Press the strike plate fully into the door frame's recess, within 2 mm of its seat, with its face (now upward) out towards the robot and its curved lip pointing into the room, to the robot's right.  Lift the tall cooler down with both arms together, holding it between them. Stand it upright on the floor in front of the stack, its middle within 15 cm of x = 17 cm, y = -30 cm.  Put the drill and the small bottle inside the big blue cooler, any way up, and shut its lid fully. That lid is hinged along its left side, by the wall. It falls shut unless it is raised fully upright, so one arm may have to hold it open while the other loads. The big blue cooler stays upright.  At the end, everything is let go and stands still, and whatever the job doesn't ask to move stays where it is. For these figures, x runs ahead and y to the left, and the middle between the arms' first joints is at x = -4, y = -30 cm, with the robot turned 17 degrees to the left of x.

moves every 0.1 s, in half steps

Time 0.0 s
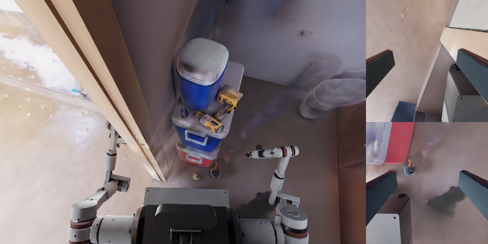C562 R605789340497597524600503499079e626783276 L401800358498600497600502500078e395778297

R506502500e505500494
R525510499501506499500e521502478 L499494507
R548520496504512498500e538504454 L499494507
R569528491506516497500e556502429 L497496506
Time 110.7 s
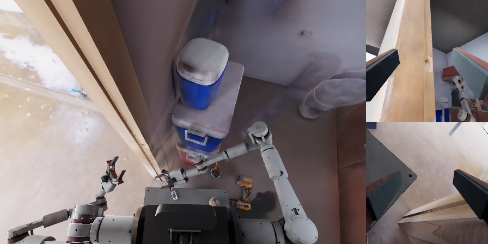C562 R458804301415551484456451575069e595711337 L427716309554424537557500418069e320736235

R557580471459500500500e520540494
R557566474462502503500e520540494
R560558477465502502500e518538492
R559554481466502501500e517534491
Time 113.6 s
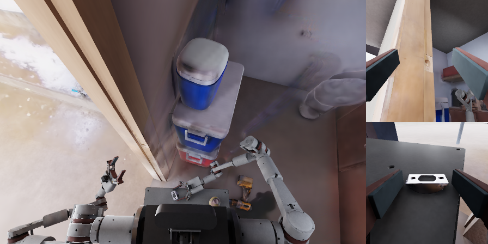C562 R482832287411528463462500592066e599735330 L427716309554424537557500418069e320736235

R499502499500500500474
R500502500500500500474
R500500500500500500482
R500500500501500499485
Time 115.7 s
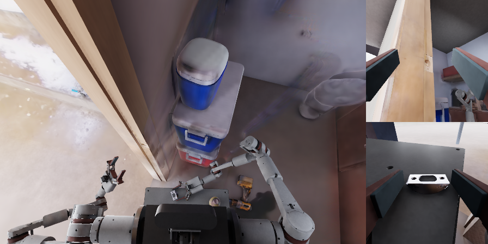C562 R481832287411528464462500593066e599735330 L427716309554424537557500418069e320736235

R500500500500500500511
R500498500500500500509
hold
hold
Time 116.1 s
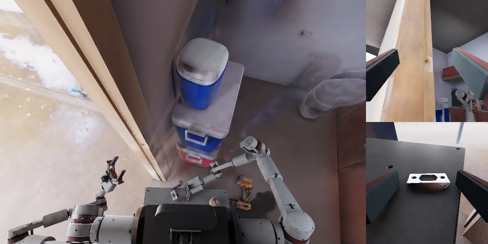C562 R481832287411529464462500593075e599735330 L427716309554424537557500418069e320736235

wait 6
R500502500
R501504501
hold
hold
hold
R500502500500500500495
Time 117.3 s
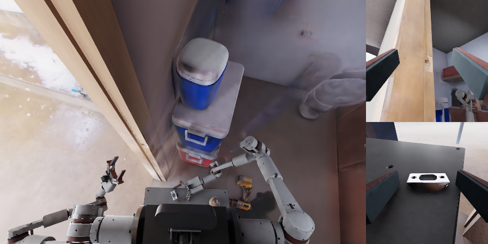C562 R481832287411528464462500593075e599735330 L427716309554424537557500418069e320736235

R500502500500500500495
R501500501500500500495
R500500500500500500506
hold
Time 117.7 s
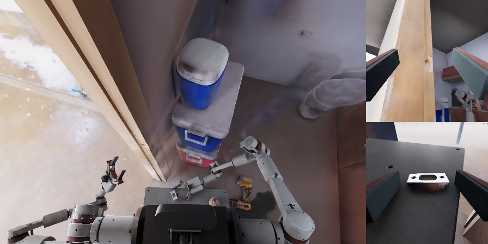C562 R481832287411528464462500593072e599735330 L427716309554424537557500418069e320736235

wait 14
R500500500500500500490
hold
R500502500500500500489
R500500500500500500494
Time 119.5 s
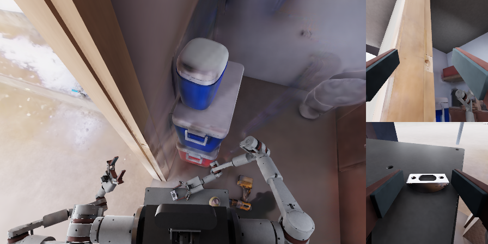C562 R481832287411528464462500593064e599735330 L427716309554424537557500418069e320736235

R499502499500500500495
hold
hold
R500502500500500500506
hold
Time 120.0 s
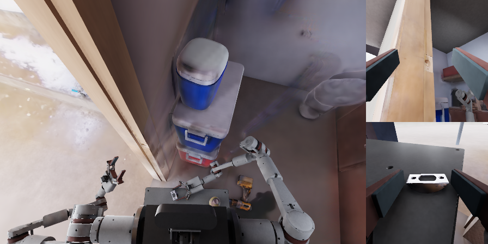C562 R481832287411527464462500593064e599735330 L427716309554424537557500418069e320736235

hold
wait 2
R500500500501500499490
hold
R500500500500500500492
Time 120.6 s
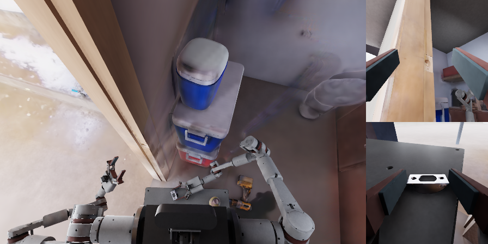C562 R481832287411528464462500593057e599735330 L427716309554424537557500418069e320736235

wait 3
R501502499500500500506
R501502499500500500504
hold
hold
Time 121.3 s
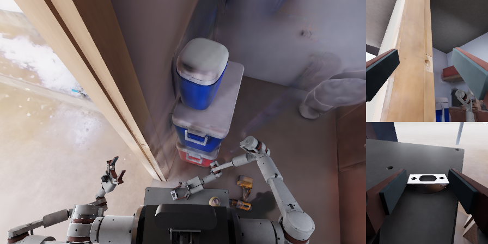C562 R481832287411528464462500593057e599734331 L427716309554424537557500418069e320736235

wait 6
R501488501e503488506
R507462504e512466514
R509456503e516462515
R506478503e510480507
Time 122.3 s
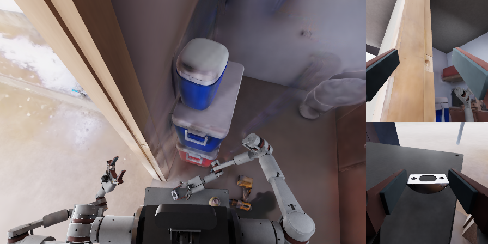C562 R483827287411529463462500592057e601730332 L427716309554424537557500418069e320736235

R501494501
hold
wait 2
R494498495507494501500e493494502
R485492481527482503500e483482506
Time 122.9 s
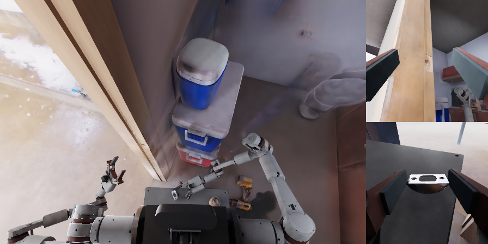C562 R482827286413531462458495591057e600728333 L427716309554424537557500418069e320736235

R469484468551468510500e471468511
R456476465571458515500e461456513
R448468473586454520500e455448513
R439458486593452527500e451444511
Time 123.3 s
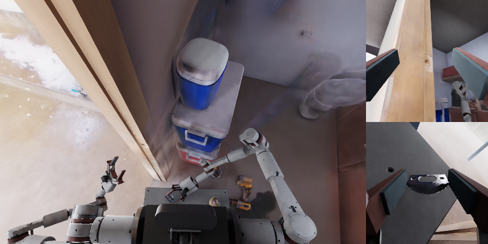C562 R473821281422545457438444554056e592719335 L427716309554424537557500418069e320736235

R431448498592454531500e451444509
R431440504580462531500e456450506
R441444505560472526500e468460502
R463464504536484514500e480476501
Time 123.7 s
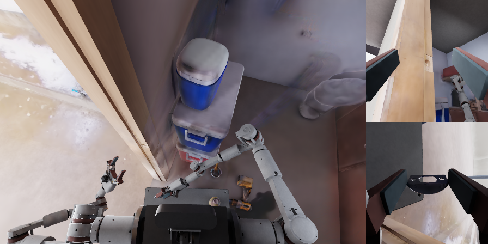C562 R459810282422551464445416500056e584710337 L427716309554424537557500418069e320736235

R486484500513494507500e492490500
R497496500
hold
hold
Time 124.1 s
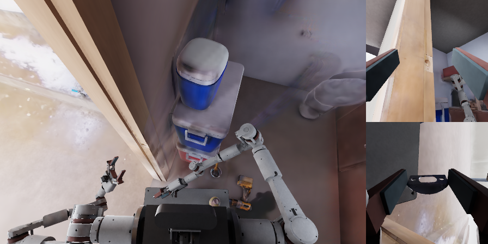C562 R458808282422551464447415496056e583709337 L427716309554424537557500418069e320736235

hold
hold
hold
R506506500493504496500e503504500
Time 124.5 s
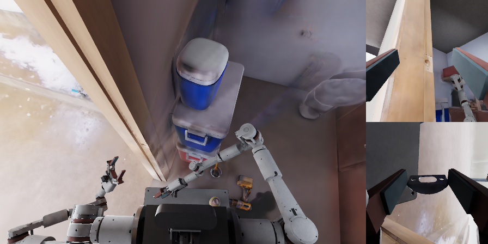C562 R458809282422551464447416497056e584710336 L427716309554424537557500418069e320736235

R518524501470514488500e516524498
R533544503443526482500e532550495
R547558508423538477500e546570492
R556562511411544474500e556582484
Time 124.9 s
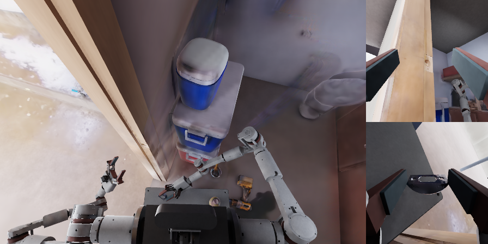C562 R466818282420543458440435547056e590720335 L427716309554424537557500418069e320735235

R560562515406546475500e560586477
R560560521407546479500e559584473
R556552520422540484500e551570472
R549542515440532488500e540554475
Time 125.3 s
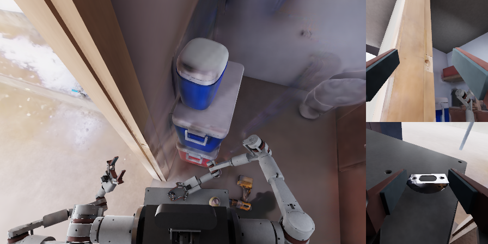C562 R478829286412529462457489590056e602735330 L427716309554424537557500418069e320735235

R530526512464520494500e525532482
R513512504489506498500e508512494
R501504501
R500500500
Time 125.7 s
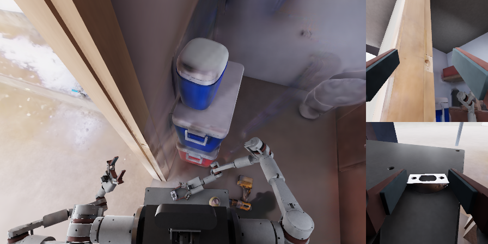C562 R481832287410526464463500593056e604739328 L427716309554424537557500418069e320735235

hold
hold
R500500500500500500514
R500500500500500500510
R500500500500500500507
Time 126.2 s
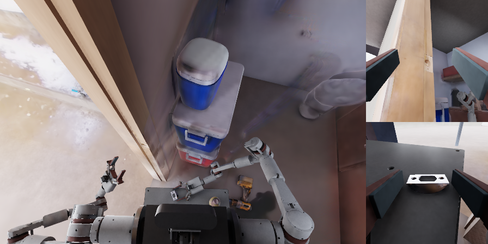C562 R481832287410526464463500593066e604739328 L427716309554424537557500418069e320735235

hold
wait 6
R500500500497500506500
R501500501496500510500
R501502501496500510500
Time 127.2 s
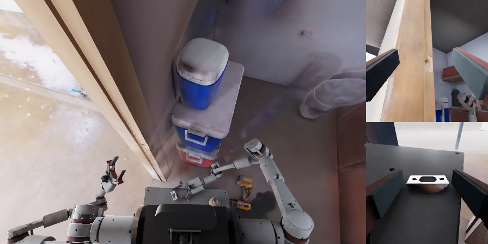C562 R481831287409521463462500593066e604742327 L427716309554424537557500418069e320735235

R500502500496500510500
R500502500496500510500
R500502500495500509500
hold
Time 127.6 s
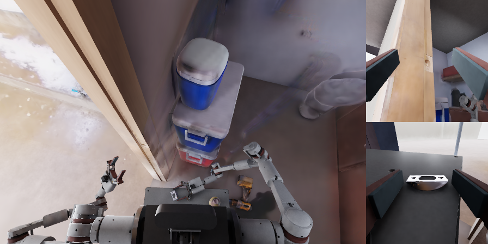C562 R482832287408514463463500593066e604746324 L427716309554424537557500418069e320735235

hold
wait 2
R497502500
R497504500
R497504497
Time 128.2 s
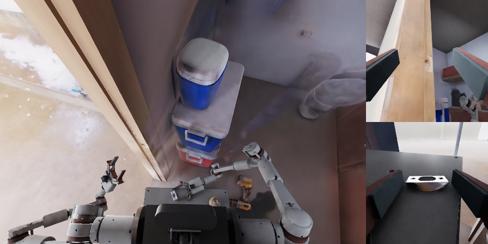C562 R481832287408513463463500593066e604747324 L427716309554424537557500418069e320735235

R497502497
hold
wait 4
R499500501500500500492
R499502501501500499492
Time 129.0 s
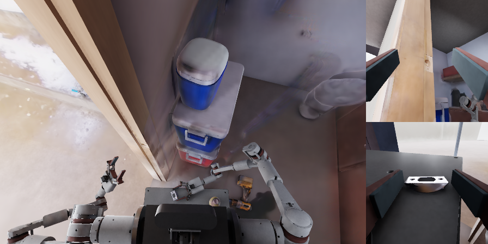C562 R481832287408513463463500593063e604747324 L427716309554424537557500418069e320735235

R500502500500500500493
hold
hold
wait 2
R500500500501500499494
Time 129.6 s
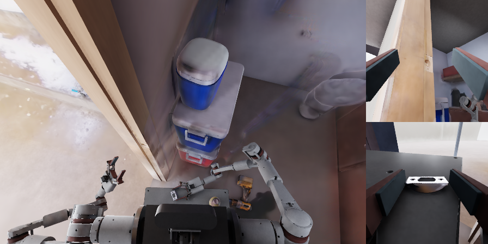C562 R481832287408513463463500593060e603747324 L427716309554424537557500418069e320735235

R500500500501500499494
R501500499500500500495
hold
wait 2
R500500500500500500494
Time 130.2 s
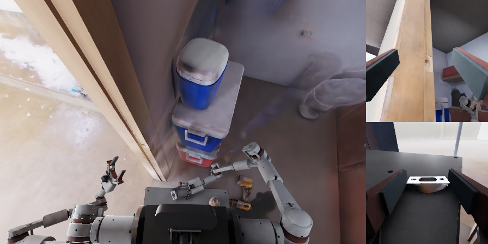C562 R481832287408513463463500593057e604747324 L427716309554424537557500418069e320735235

R500500500500500500494
R500500500500500500494
R500500500500500500504
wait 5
R500490500
R500476500
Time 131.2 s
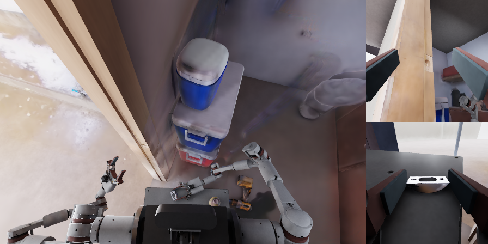C562 R481831286408514463463500593056e604747324 L427716309554424537557500418069e320735235

R501482501
R501494501
hold
hold
R493494499507498501500e496494504
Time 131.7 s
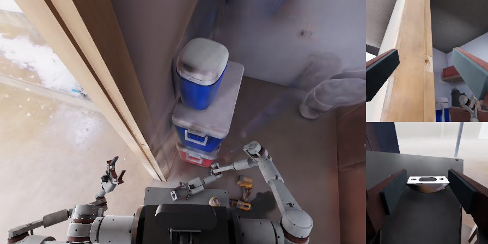C562 R481829286408514463462499593056e604744325 L427716309554424537557500418069e320735235

R476484491528488502500e484472517
R457468487552476503500e467442532
R447454486572468505500e456416541
R444444489587462510500e446396543
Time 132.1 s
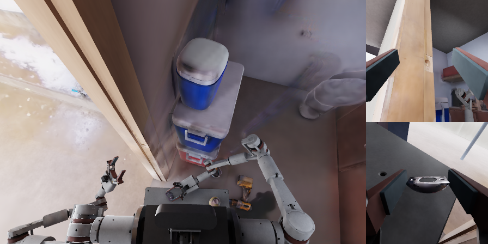C562 R472823284416531456446460574056e597731331 L427716309554424537557500418069e320735235

R446440496594462514500e442390536
R450438500594462517500e443390526
R459436500583464517500e448398517
R466444501563472515500e459420508
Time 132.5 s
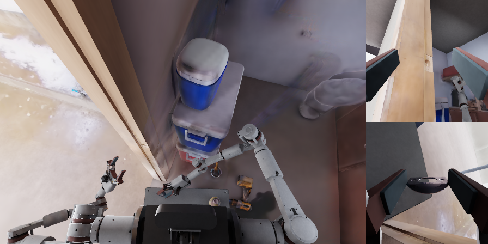C562 R462810284422550461441421517056e587710337 L427716309554424537557500418069e320735235

R479464499537484510500e475452504
R494486500516494504500e492480500
hold
hold
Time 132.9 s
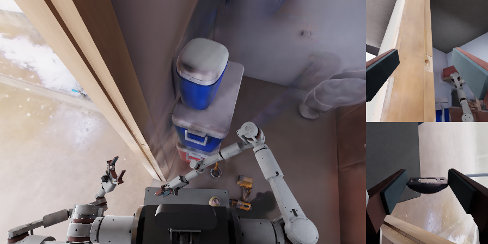C562 R460807284423552464443418505056e584705337 L427716309554424537557500418069e320735235

hold
hold
R496496504e503500500
R488484516503506503500e504492501
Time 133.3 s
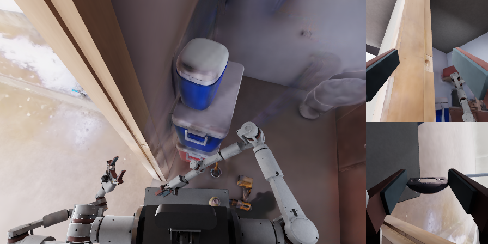C562 R459806285422552464443418504056e584704337 L427716309554424537557500418069e320735235

R478464529507512504500e506480503
R470446543510518504500e509468503
R462424555514522508500e510462501
R461404562514526511500e511454502
